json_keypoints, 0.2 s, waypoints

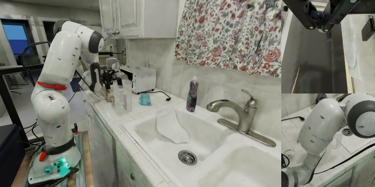R 460 526 368, 96 27 12, -12 -3 99, 57. Camera 123 -612 658, 41 83 -38, 89 -45 0
{"arm": {"points": [345.7, 493.5, 353.1, 464.9, 527.2, 329.6, 455.9, 524.6, 405.8]}}

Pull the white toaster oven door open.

{"arm": {"points": [350.2, 491.0, 359.1, 469.9, 524.1, 329.5, 460.2, 521.2, 416.4]}}
